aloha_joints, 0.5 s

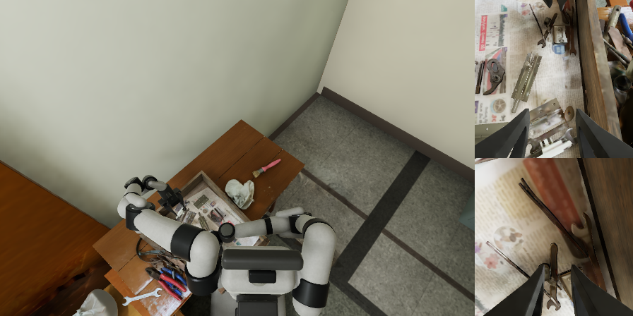R joints -28 3 -93 -103 -59 -12 -91, 107 173 50, -9 -4 -100, -37 93 0, 23. L joints -58 53 -89 -45 38 -78 -93, 281 327 147, -51 -48 -71, -68 73 0, 41. Camera -95 44 1244, 51 2 -86, 2 -100 -1
[-1.018, 0.927, -1.562, -0.791, 0.664, -1.356, -1.624, 0.45, -0.493, 0.047, -1.627, -1.804, -1.036, -0.206, -1.581, 0.26]

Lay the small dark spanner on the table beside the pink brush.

[-1.018, 0.928, -1.562, -0.791, 0.663, -1.357, -1.622, 0.47, -0.545, 0.024, -1.675, -1.753, -1.001, -0.177, -1.511, 0.27]
